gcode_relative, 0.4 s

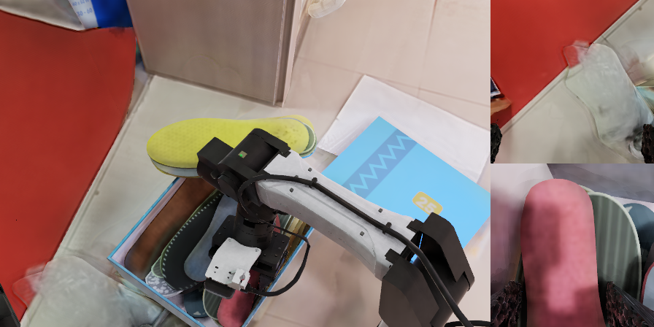R 206 -63 153, -35 32 -88, 76 65 -7, 59. L 280 282 300, 47 2 -88, 4 -100 0, 94. Camera 29 26 918, 42 -21 -88, -44 -90 1

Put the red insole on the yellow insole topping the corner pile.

T1 G91 G1 X-0.7 Y0.5 Z-0.2 A0.0 B0.0 C0.0 S48.2
